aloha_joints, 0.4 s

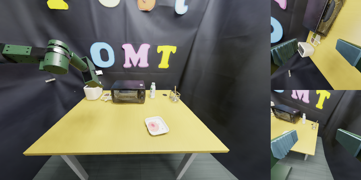R joints 148 29 -56 -123 127 90 26, 261 -464 414, 93 3 -36, 15 -95 29, 86. L joints -54 59 20 -113 -89 71 -14, 632 250 335, 74 -3 -67, -63 -39 -67, 86. Torso joints 505. Base. Camera 129 1 511, 90 0 -44, 0 -100 0
[-0.945, 1.023, 0.352, -1.971, -1.549, 1.235, -0.238, 1.00, 2.584, 0.511, -0.971, -2.143, 2.217, 1.566, 0.454, 1.00, 0.505, 0.000, 0.000, 0.000]

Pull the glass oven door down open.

[-0.817, 1.259, 0.398, -1.694, -1.534, 1.146, -0.004, 1.00, 2.583, 0.511, -0.971, -2.143, 2.217, 1.566, 0.454, 1.00, 0.505, 0.000, 0.000, 0.000]
